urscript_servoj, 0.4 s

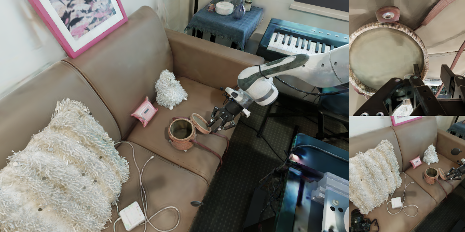R joints -78 93 36 -77 1 133 -133, 485 -277 66, 37 68 -63, -89 46 -3, 36. Camera 405 269 862, 29 -52 -80, -88 -48 0
servoj([-1.3691, 1.6306, 0.6274, -1.3512, 0.0177, 2.3207, -2.3295])
rq_move(152)

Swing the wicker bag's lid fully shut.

servoj([-1.3391, 1.6477, 0.6129, -1.3568, 0.0634, 2.3901, -2.3705])
rq_move(151)
